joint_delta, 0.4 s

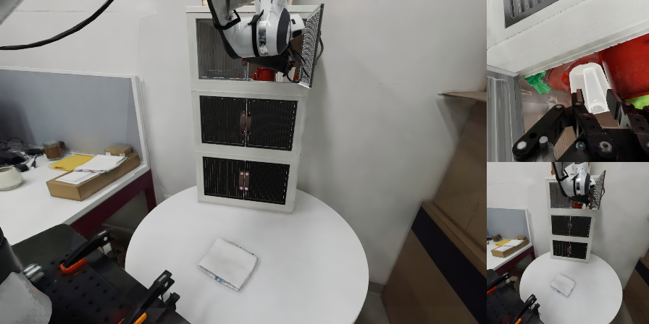R joints 142 -46 -134 -79 -40 165 22, 894 -32 619, 80 12 -59, 1 98 22, 35. Camera 22 -378 624, 80 46 -40, 51 -86 3

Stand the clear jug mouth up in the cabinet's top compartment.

R424571539397515523502501
